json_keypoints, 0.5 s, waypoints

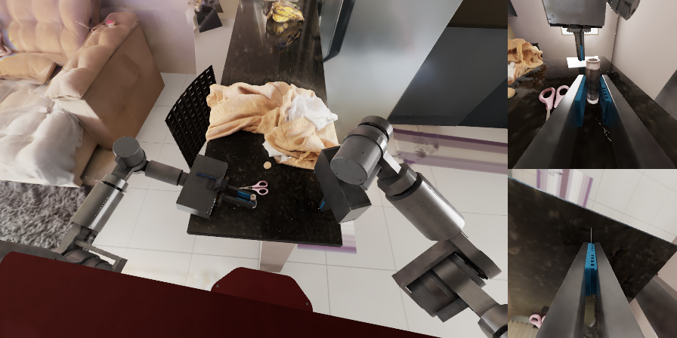R 333 -121 12, 1 0 -100, -91 -41 -1, 0. L 308 74 29, -7 -98 -21, -100 7 -1, 14. Base. Head 10 59. Camera 60 16 600, 51 9 -85, 18 -98 0
{"right": {"points": [332.5, -121.1, 132.0, 342.7, -116.7, 12.1, 324.3, -125.1, 11.9]}, "left": {"points": [316.7, 191.2, 54.0, 291.1, 75.3, 29.3, 325.5, 72.8, 29.5]}, "base": [0.0, 0.0, 0.000], "head": [0.176, 1.032]}

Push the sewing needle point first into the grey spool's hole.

{"right": {"points": [331.1, -126.0, 159.5, 341.8, -120.3, 39.7, 323.4, -128.2, 39.3]}, "left": {"points": [316.7, 191.2, 54.3, 293.9, 75.1, 29.3, 322.6, 73.0, 29.6]}}
